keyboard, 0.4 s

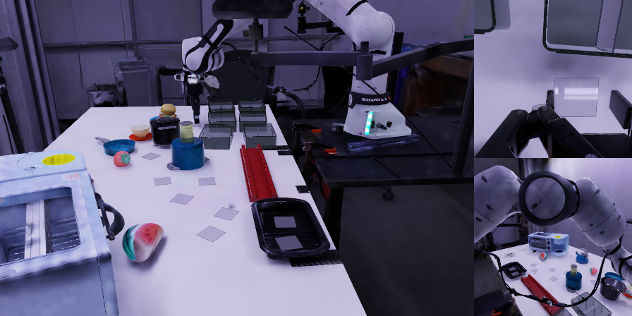R -178 508 1670, 2 100 0, 16 0 -99, 62. Camera 534, 0 38 92, 100 0 0

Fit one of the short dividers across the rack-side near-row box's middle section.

> d1 r1 w1 x1
